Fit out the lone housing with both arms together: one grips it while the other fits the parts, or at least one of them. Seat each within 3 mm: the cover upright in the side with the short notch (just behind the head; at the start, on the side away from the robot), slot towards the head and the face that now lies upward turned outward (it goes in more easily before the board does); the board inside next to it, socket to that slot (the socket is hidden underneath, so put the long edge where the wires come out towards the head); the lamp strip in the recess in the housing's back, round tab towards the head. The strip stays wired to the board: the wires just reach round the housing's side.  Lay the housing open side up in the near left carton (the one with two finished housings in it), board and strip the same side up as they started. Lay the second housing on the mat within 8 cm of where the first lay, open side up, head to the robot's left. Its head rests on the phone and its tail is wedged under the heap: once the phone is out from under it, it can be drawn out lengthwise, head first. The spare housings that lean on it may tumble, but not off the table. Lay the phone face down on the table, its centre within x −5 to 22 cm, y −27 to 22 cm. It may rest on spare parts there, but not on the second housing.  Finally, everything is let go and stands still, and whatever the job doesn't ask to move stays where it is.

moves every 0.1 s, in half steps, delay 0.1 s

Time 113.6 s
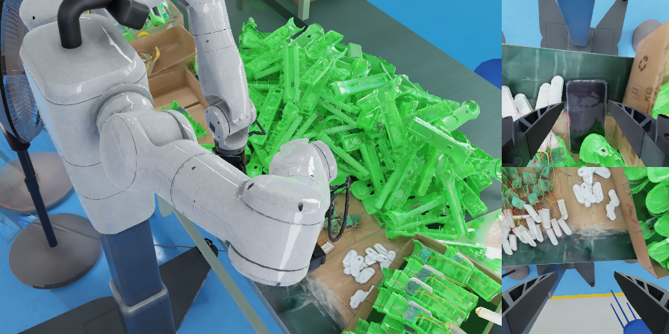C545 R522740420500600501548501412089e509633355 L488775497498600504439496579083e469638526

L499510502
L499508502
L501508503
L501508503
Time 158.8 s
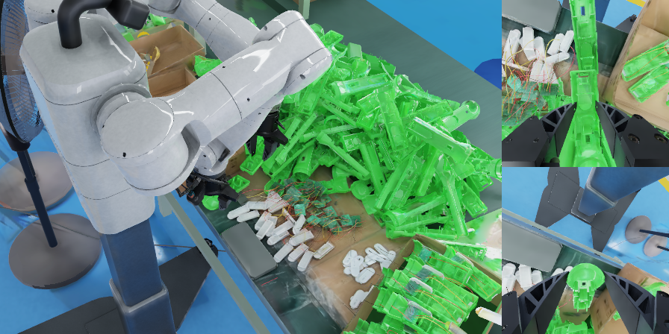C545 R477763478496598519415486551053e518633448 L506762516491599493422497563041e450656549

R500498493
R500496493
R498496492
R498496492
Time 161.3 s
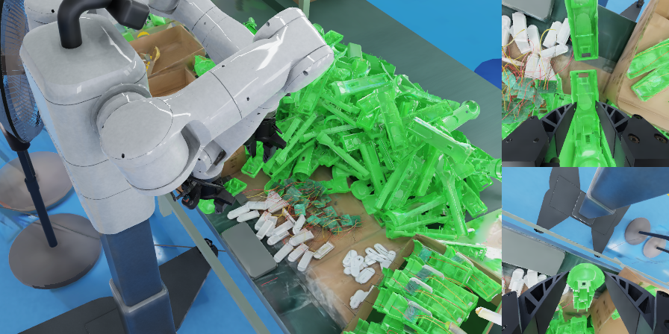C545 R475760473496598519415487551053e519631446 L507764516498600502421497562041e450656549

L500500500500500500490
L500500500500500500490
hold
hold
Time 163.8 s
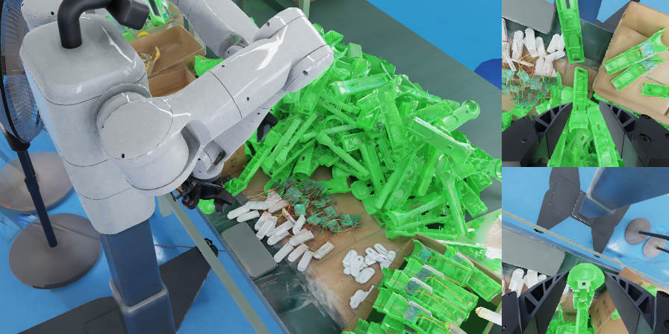C545 R475760473496598519415487551053e519631446 L500744520501600505422498562056e440645556

L426436555494500501506
L426438555494500501509
L427438556494498501506
L457462535
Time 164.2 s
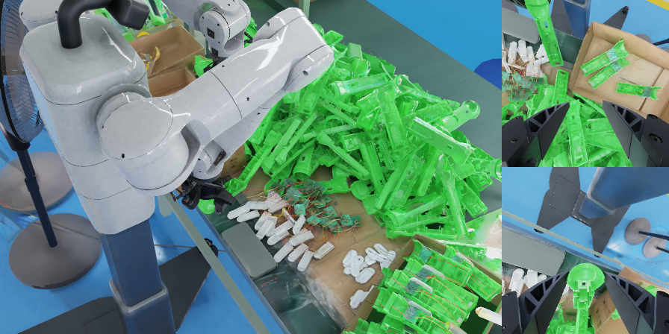C545 R475760473496598519415487551053e519631446 L485732530500600501422499563067e421639563

L487486513
hold
hold
hold
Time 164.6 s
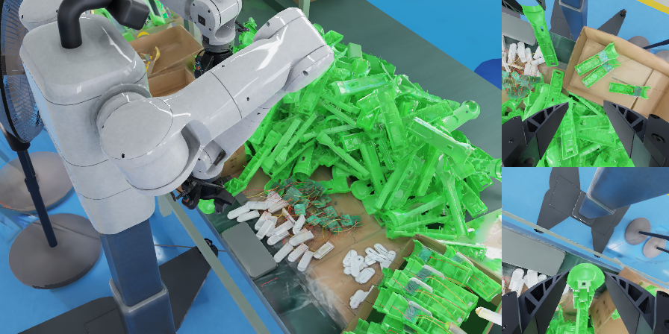C545 R475760473496598519415487551053e519630445 L482729533500600500422500562068e413638564

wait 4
R516468501
R532436498
R561426505518502490490
R580432505532500482490
R589438494532500482490
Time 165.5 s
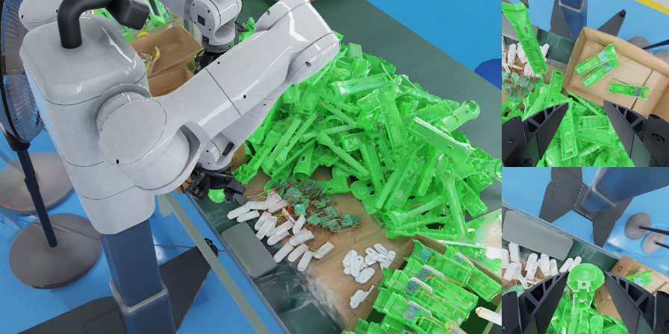C545 R484749474500596527414487549053e519619437 L482729533500600500422500562068e413638564

R593438494530502481490
R558462494517504487490
R518488494505502496490
hold
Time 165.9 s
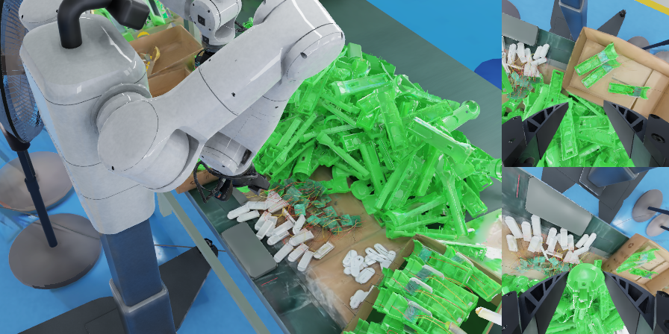C545 R497740473510590542413488547053e519610427 L482729533500600500422500562068e413638564

hold
R500500500500502500490e501500498
R501502498501504503490e501500498
R500504496499508506490e501500498
R503506492496514507490e500502500
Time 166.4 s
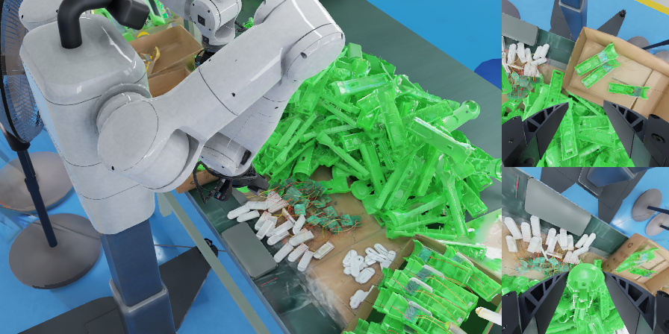C545 R497740472510590542414486549053e519610427 L482729533500600500422500562068e413638564

R505508492496516507490e501502503
R504508493497518508490e501504503
R506512487496524510490e501506506
R507514485496526510490e501506506
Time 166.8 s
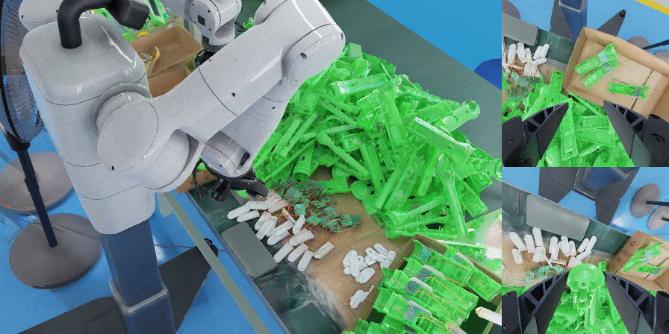C545 R498742470509592538422483560053e519611427 L482729533500600500422500562068e413638564

R507514485495528511490e500506507
R507514485495532511490e500506507
R510514485495536511490e502506508
R511516483496538510490e502508508
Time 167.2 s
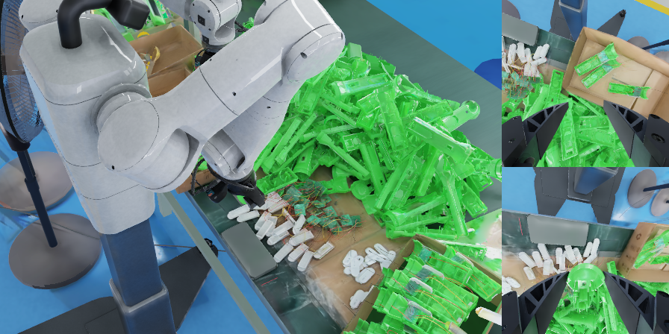C545 R499744467510594533439479576053e519612429 L482729533500600500422500562068e413638564

R513514482496538510490e502508508
R512514481495540508490e500506507
R518514483496542507490e502508508
R518514483499542506490e502508508
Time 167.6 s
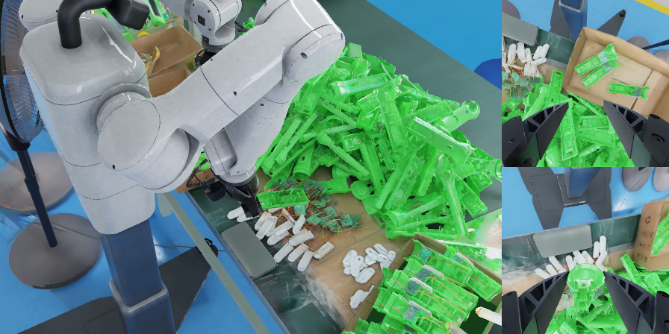C545 R501747463512596527465479591053e519613430 L482729533500600500422500562068e413638564

R523514479497544505490e502508508
R523514474496546502490e502508508
R525512475496546500490e502508508
R524512473496544500490e502508508
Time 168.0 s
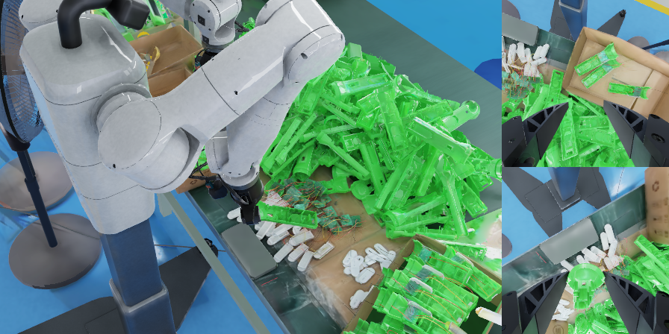C545 R506750458517596520498480598053e520614431 L482729533500600500422500562068e413638564

R527510472497544498490e500508507
R527510465493544496490e500508507
R525508464493542496490e501508510
R525506464494542494490e499508509
